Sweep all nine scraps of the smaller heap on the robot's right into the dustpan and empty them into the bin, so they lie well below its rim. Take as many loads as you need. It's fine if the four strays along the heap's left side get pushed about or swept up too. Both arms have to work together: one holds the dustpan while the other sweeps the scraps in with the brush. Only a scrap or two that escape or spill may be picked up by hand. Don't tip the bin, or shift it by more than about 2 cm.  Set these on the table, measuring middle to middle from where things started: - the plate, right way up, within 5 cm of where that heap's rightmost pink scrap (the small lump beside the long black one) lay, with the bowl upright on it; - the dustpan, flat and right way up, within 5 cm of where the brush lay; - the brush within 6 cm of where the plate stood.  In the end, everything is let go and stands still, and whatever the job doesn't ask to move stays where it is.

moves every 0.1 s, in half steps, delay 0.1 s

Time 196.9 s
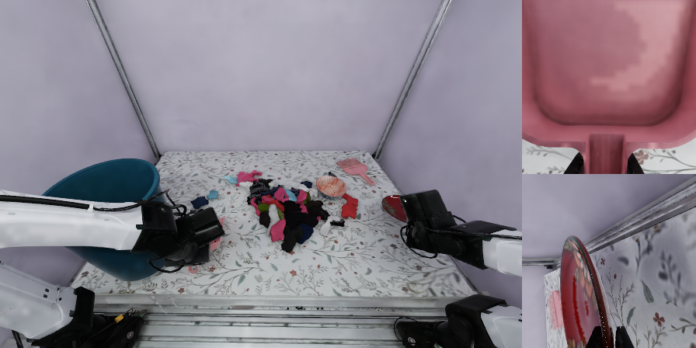C540 R613622334553559561489576436007 L452633316495593535599501511026

R510572485 L512522489
R507564493 L516528487
R502538511508498503494 L512532489
R497522522511498505494 L508530491
R496516524511498505522 L505522496
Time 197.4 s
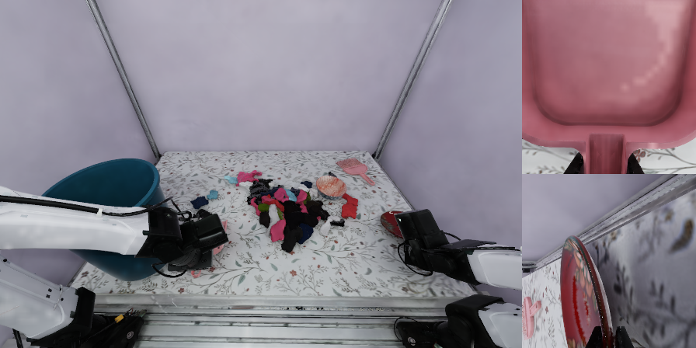C540 R615636329554562557490572432007 L454636314495594535599501510026

R495516521509496504522 L504514498
R496520514507496504519 L503508499501498498523
R498524506 L503508499500498500523
R499518504 L500508500500498500522
R499512504 L498510499
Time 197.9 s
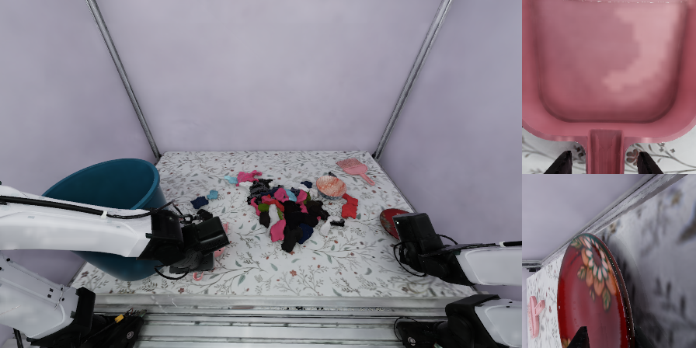C540 R615638331554559560488576436027 L454637314496594535599501511047

R489500491492492502500 L498480499
R481494475487488501500 L498450499
R472482462480484501500 L508424496
R466476458476480503500 L522400493
R465464467464480503512 L533394491
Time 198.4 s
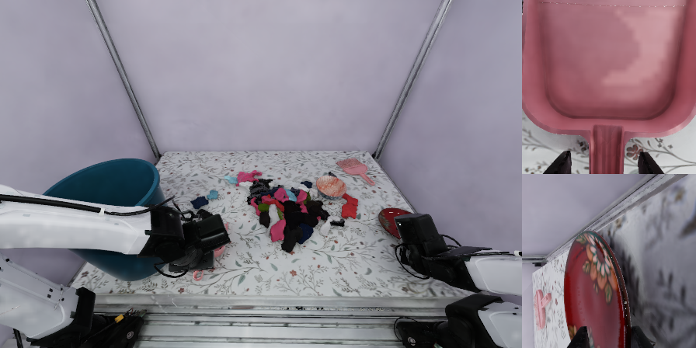C540 R612635330551558564490577437027 L455633313495594534599501511047

R464452478456480502512 L530400484
R458454494448476501508 L512430486
R451466498442470504500 L495458489498498506500
R445490506440462508500 L483484493497498508500
R437504518437454511500 L485488497498498506500
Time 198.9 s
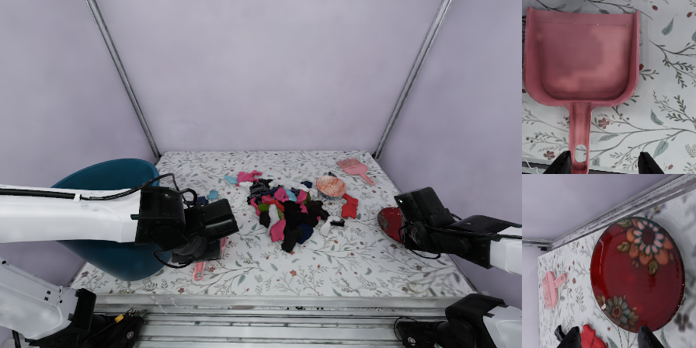C540 R606619333545565561495570429039 L462620312498594535599498511048

R433512532442450514500 L493488500
R431516542446448516500 L496486502
R429518549451448520500 L499488502
R427518552452446521500 L501488503
R424516552454446525500 L501492503
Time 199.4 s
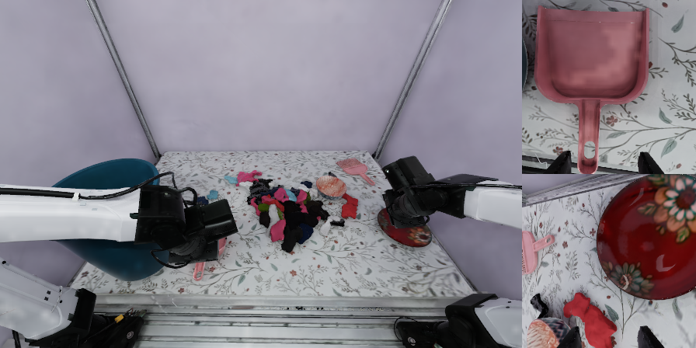C540 R597617344530580552510552415039 L460620311495594534599501511048

R424514552454446525500 L501494503
R423512550456446526500 L501496503
R424512548456446526500 L502496504
R442514521464458522500 L501496503
R447514515467462521500 L501496503
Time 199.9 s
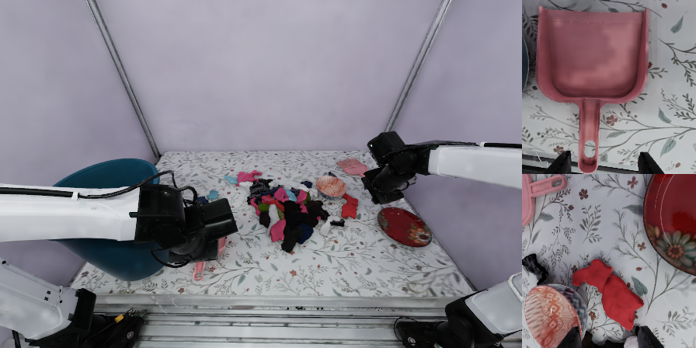C540 R586616360511590542528538412039 L460619311495594534599501511048

R452514506467464521500 L502496501
R451508515467466521500
R461510508472472520500
R466512497473474518500
R471512490474476517500
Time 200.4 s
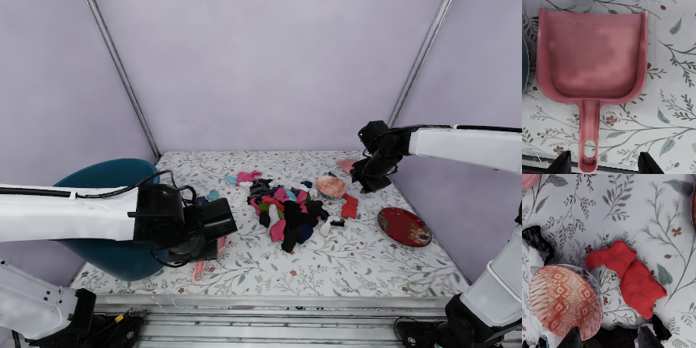C540 R580616367501594534539531413039 L460619311496594535599501511048

R471508497474478517500
R472508498477480516500
R474510492477482516500
R475510490477482516500
R475508490479484517500
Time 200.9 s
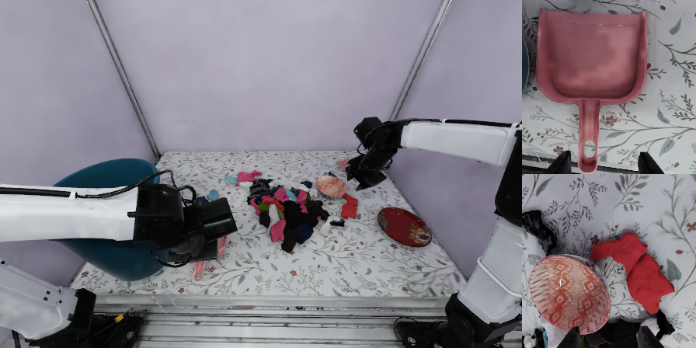C540 R577616370497596529545527415039 L460619311496594535599500511048

R476508493479484517500
R480510487480486515500
R484510484483488515500
R487510479484490513500
R487508479484492513500
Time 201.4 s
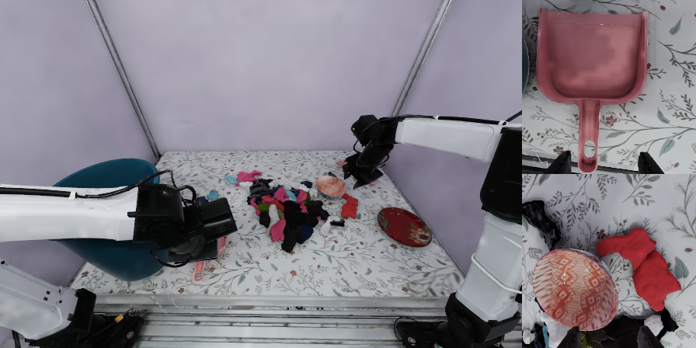C540 R575616372494597525548525416039 L460619311496594535599500511048

R487508479486492514500
R488508482486494514500
R488508485487494513500
R487506487491496511500
R487502491494496508500
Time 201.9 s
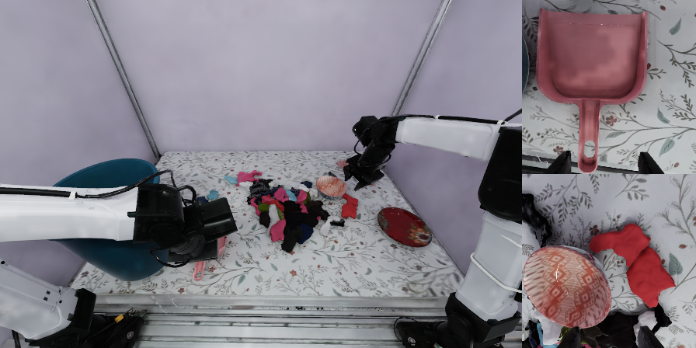C540 R575617370491597521549522415039 L460619311496594535599500511048

R490498493498498506500
R494498498
hold
hold
hold
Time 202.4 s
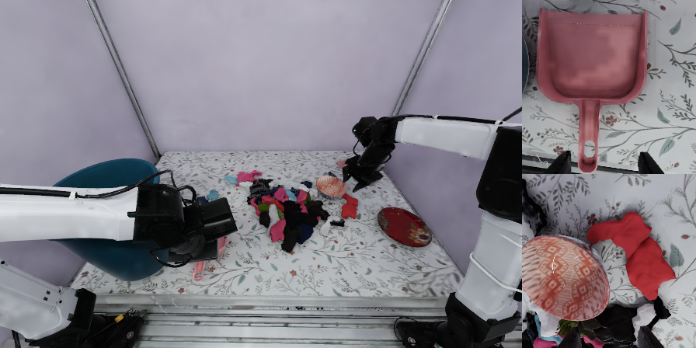C540 R574617369487598518549522416039 L460619311496594535599500511048

hold
R498522506
R493546510
R488568514
R487588515
R486586517
R483578518
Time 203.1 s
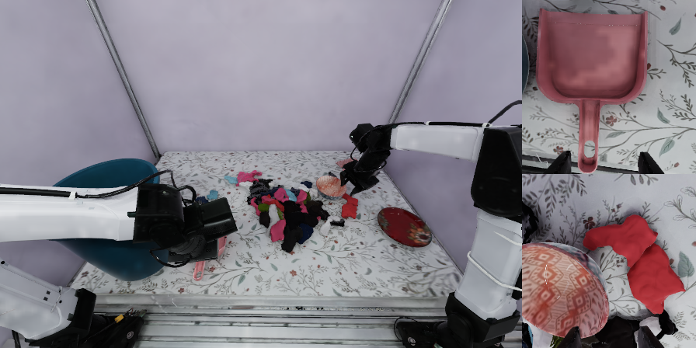C540 R573624371487598518549522416039 L460619311496594535599500511048

R482562517
R483556515
R486542510
R491532503
R493522500500502500461
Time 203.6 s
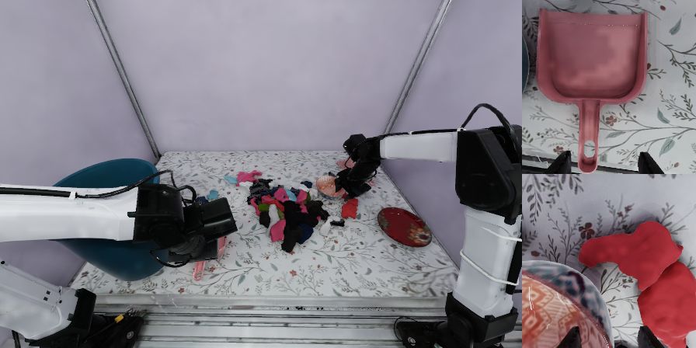C540 R572633373487597519549523416039 L460619311496594535599500511048

R492518497498502499461
R494518494498502499478
R494518494
R494518494
R494516494
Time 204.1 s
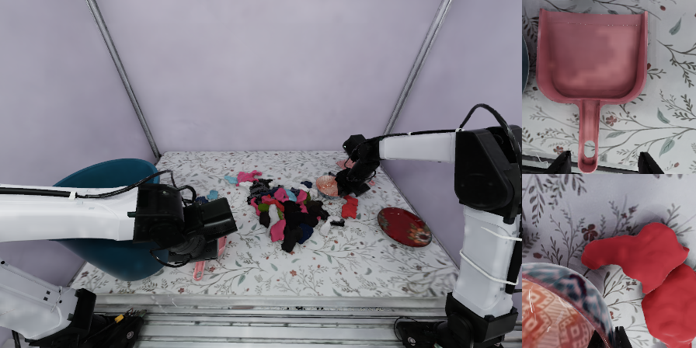C540 R572634374487597520549524416005 L460619311496594535599500511048

R498492492
R502466489
R505442489
R506420487
R507398493
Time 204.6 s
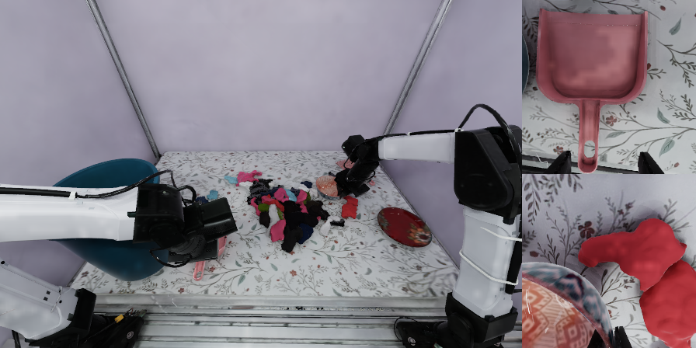C540 R571633373488598518549521415005 L460619311496594535599500511048

R505380503
R506368509511498502496
R507362507511498502496
R508382506512500503496
R509402504512500503496
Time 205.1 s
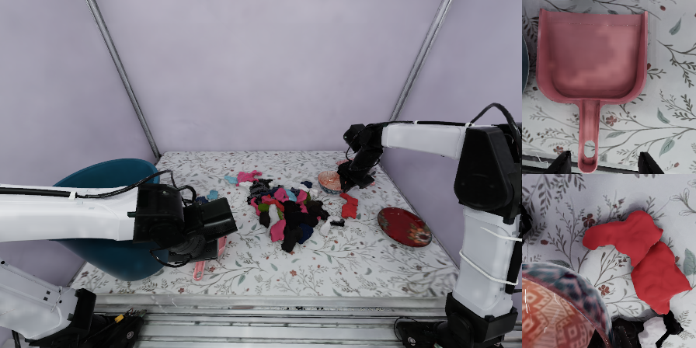C540 R572623372489599513549517414005 L460619311496594535599500511048

R509424501512500503496
R508432503512500503496
R508430510517500504496
R506430513517500504496
R504432515517500504496
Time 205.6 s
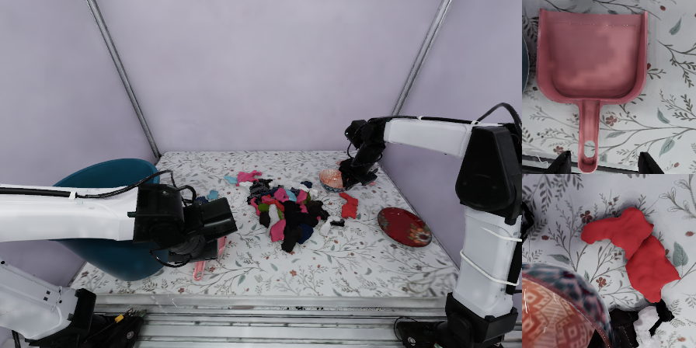C540 R572620371490599512549515414005 L460619311496594535599500511048

R503446514514498504496
R503472507508498503496
R504500501
R504516498
R501516498
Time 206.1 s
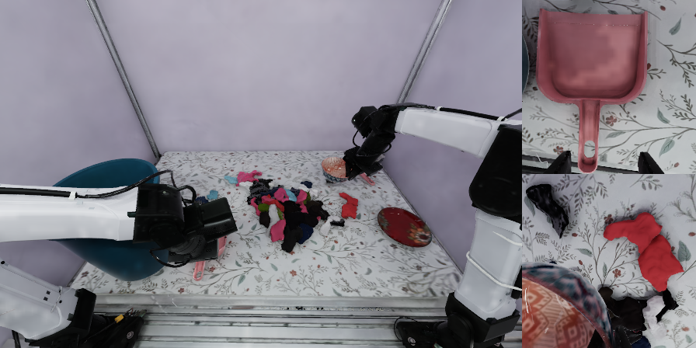C540 R572610372488597520549523416005 L460619311496594535599500511048

R498516499
R497516501
R497516501
R498516499
R498514499
R498514499
R498512499
R500510500
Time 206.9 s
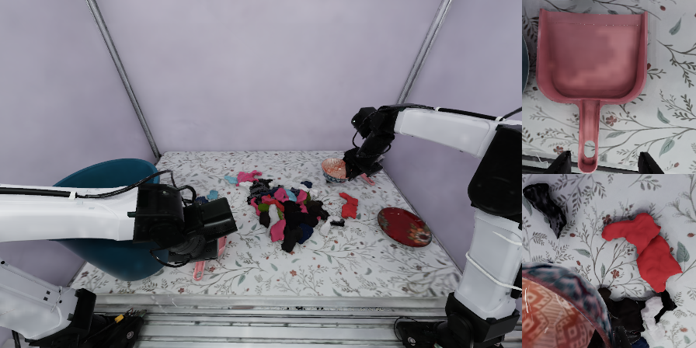C540 R573611372488597519549522416005 L460619311496594535599500511048

R500506500
R498502499
hold
hold
hold
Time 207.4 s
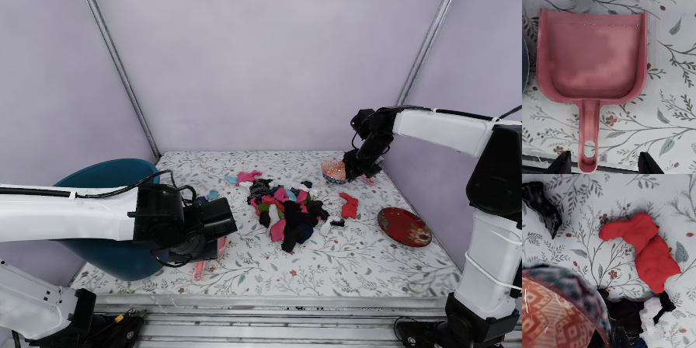C540 R572612372488598518549521416005 L460619311496594535599500511048

hold
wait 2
R521502483500510500496
R543504464500518500496
R562502448501528498496
R571478444507534500496
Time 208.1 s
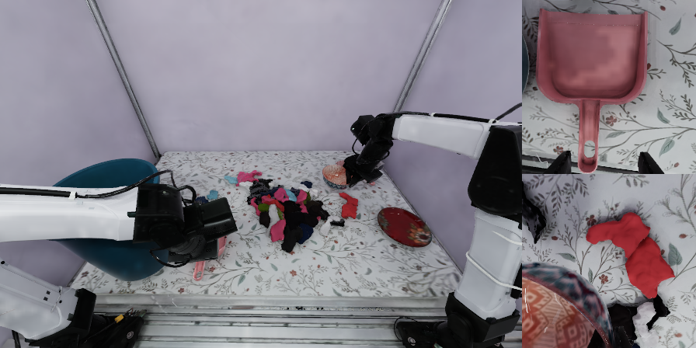C540 R575618368489598514547517413005 L460619311496594535599500511048

R571458456516536501496
R568458459517536500496
R569472458514536497496
R570482453509536497496
R572488450508536496496
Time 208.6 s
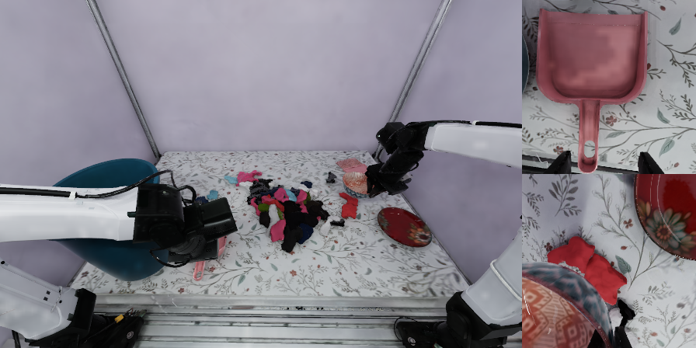C540 R588616357491598517530519406005 L460619311496594535599500511048

R574486451508536496496
R576484452511536495496
R576484452509536494496
R575488449509536494496
R575490449506536494496
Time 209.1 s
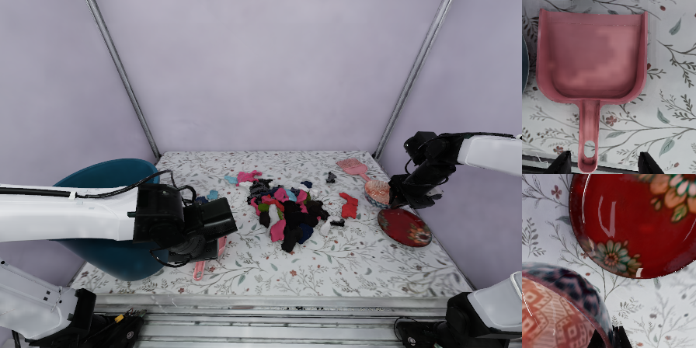C540 R600617346494598519510520402005 L460619311496594535599500511048

R573494448506534494496
R573496448504534493496
R563510453504528493496
R556522460504524493496
R537536477504516493496
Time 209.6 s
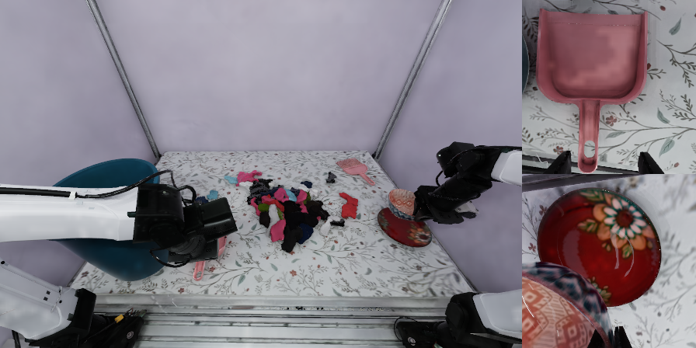C540 R613619335498598521490520403005 L460619311496594535599500511048

R524546492504510493496
R513536506504504493496
R511526512507502493496
R512520515504502493496
R511524509504502493496
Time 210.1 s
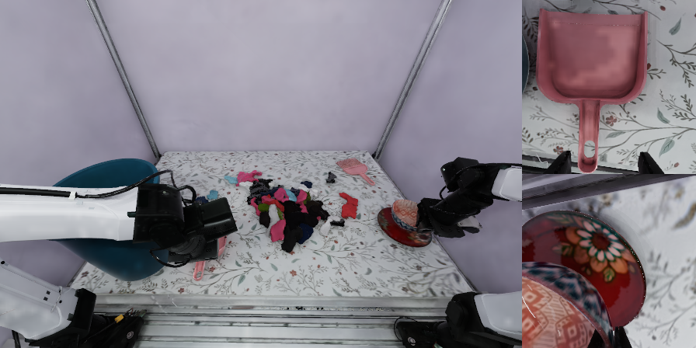C540 R615627332500598521485521403005 L460619311496594535599500511048

R510526507501502496496
R508526503
R509516504
R508510506501502496496
R509504504501502496526
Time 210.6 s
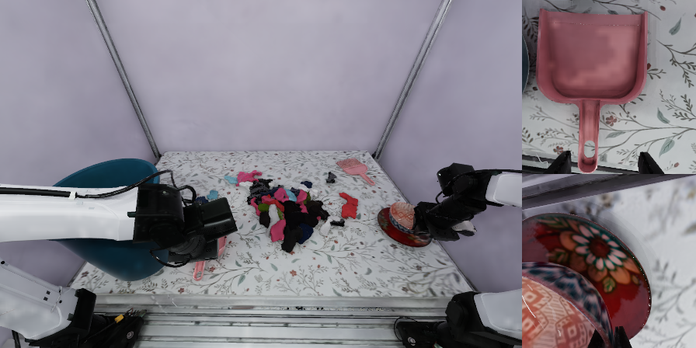C540 R616631333500598522485522404005 L460619311496594535599500511048

R508502503499502494526
R508504498498502496522
R506504492495502497500
R504506491495502497500
R504506491495502497500
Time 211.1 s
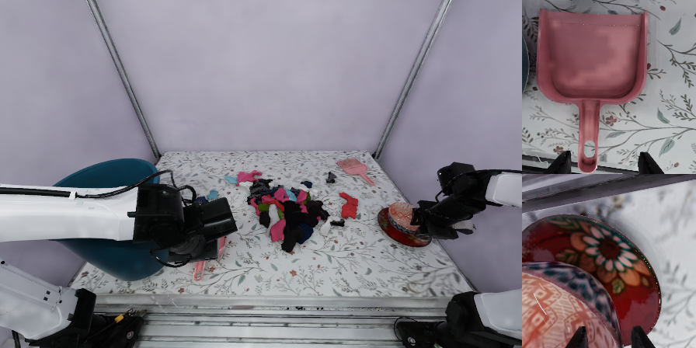C540 R616631335501597525486525404029 L460619311496594535599500511048

R504504491494502498500
R501478484
R497450479
R497426491499492497500
R498408511507482493500
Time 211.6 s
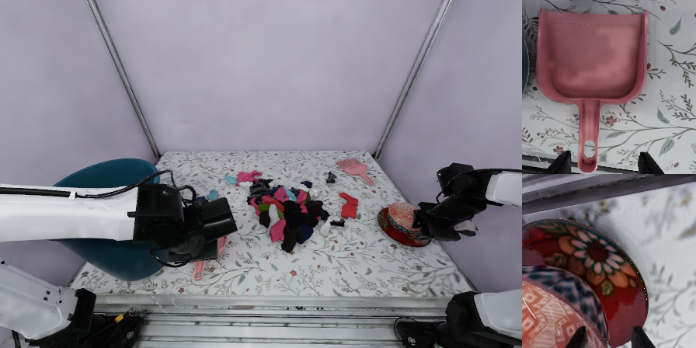C540 R616630332502598520485520403029 L460619311496594535599500511048

R498426535512468486500
R495456547510456485500
R491478557509446482500
R493488568511442481500
R496486582514442478500
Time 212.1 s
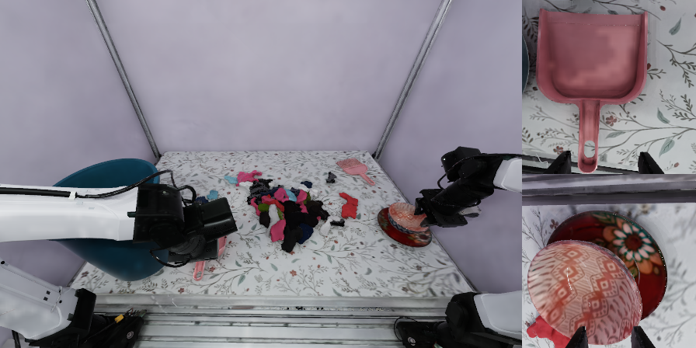C540 R616622338503597525504525403029 L460619311496594535599500511048

R499478591519440479500
R500474597522440478500
R500474597523440477500
R496476596522438478500
R493476596523438480500
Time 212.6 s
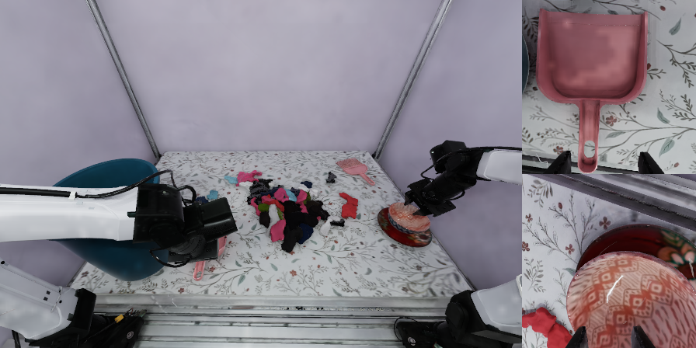C540 R617622350504595530536527411029 L460619311496594535599500511048

R493474596523438480500
R492474598525436481500
R487472598525436481500
R485472601524434482500
R484472600524434482500
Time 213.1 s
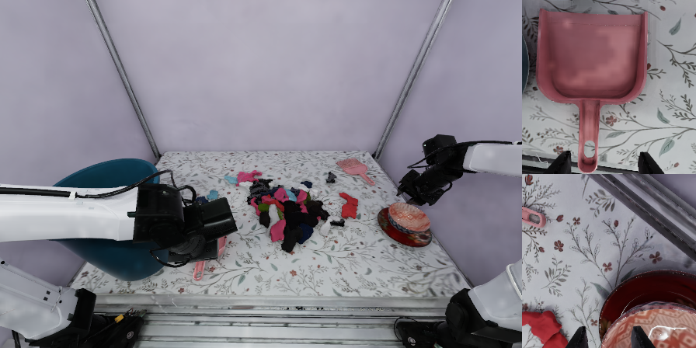C540 R618623362505593537565526429029 L460619311496594535599500511048

R482470601524434482500
R482470599526434483529
R480470598526434483528
R479470596526434483518
R479470596526434483500
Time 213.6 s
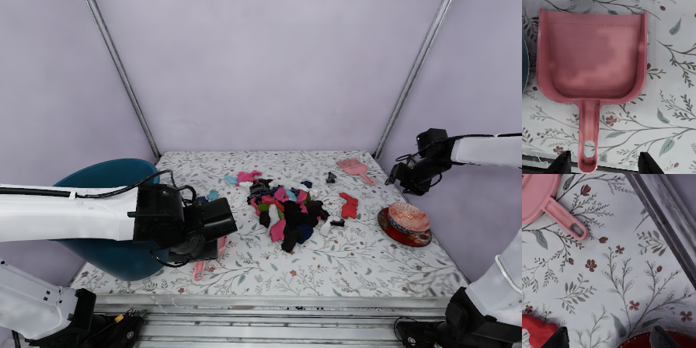C540 R618623376500590544587521456057 L460619312496594535599500511048

R479468596526434483500
R479468596524434485500
R479468596524434485500
R478470594523434484500
R479472582522436486500
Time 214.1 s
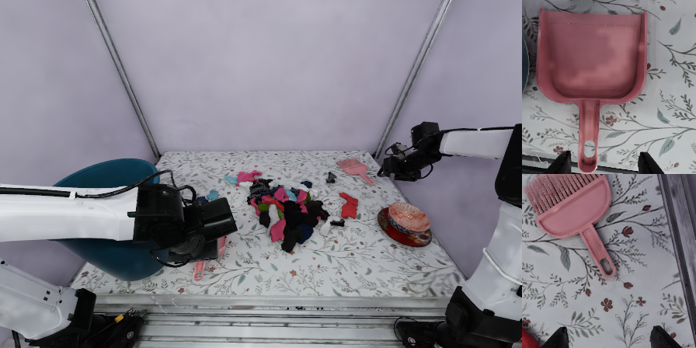C540 R618623391494587550598514489057 L460619312496594535599500511048

R479474568518442488500
R478476555516450491500
R480476537512462496500
R480476533511468498500
R483478529510472499500
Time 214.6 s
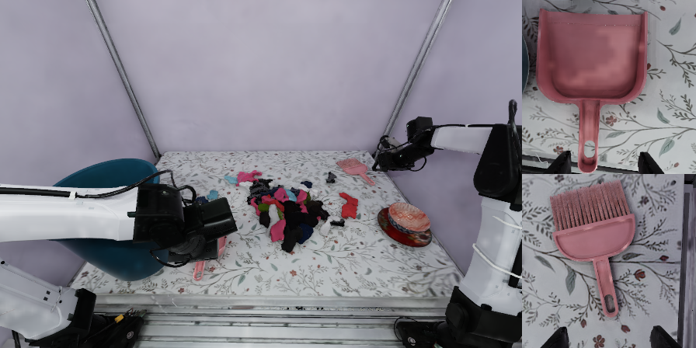C540 R618623401488585552599505515057 L460619312496594535599500511048

R483476532510472499500
R483478532510474499500
R483480529510474499500
R484478528510476499500
R483478525511478502500
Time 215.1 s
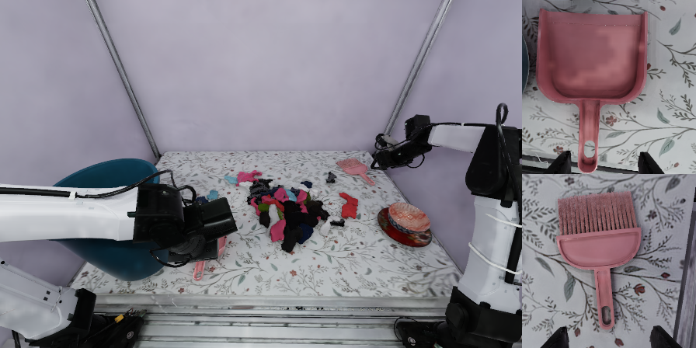C540 R618623405485584552597501526057 L460619312496594535599500511048

R484476520509482504500
R484478516508486506500
R484476513508488506500
R487478513508490506500
R487476513508490506500
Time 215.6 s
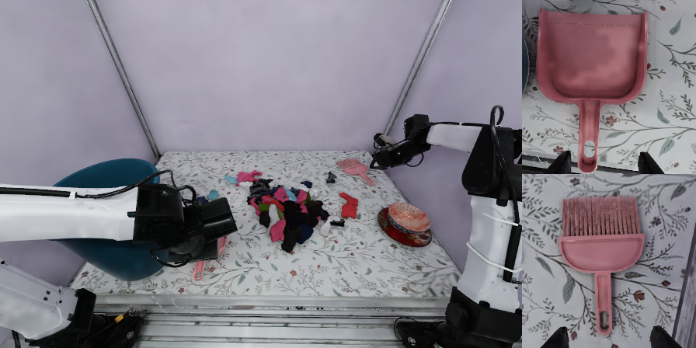C540 R617623407484584551595500531057 L460619312496594535599500511048

R487476513508492506500
R488478511508494506500
R492486509505496503500
R495492504
R499494504
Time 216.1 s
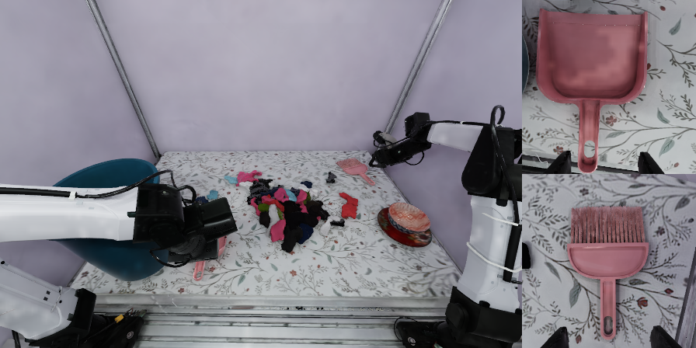C540 R616620408480582553594501534057 L460619312496594535599500511048

hold
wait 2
R498526503
R493554507
R488582507
R483608503497502501500
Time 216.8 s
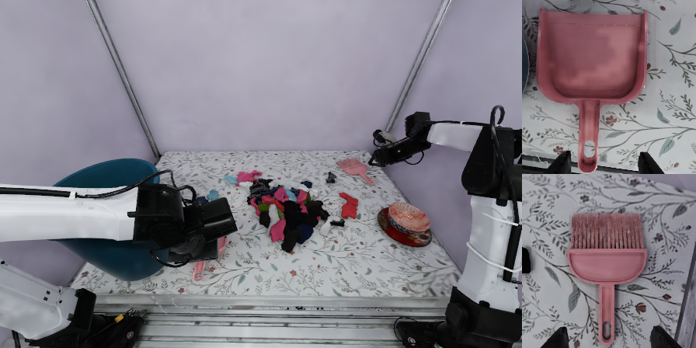C540 R616621409480581555594500534057 L460619312496594535599500511048

R482610502
R483594508
R488568511
R492550512503506499500
R494544508
